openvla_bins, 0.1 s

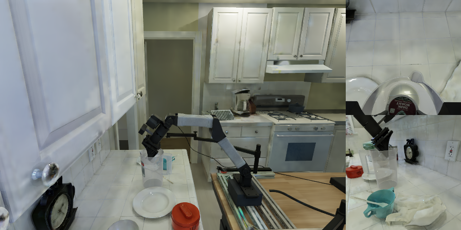R -122 235 993, -60 77 22, 2 -26 97, 40. Camera 871, 0 -97 -26

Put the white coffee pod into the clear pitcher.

128 128 128 128 128 128 122
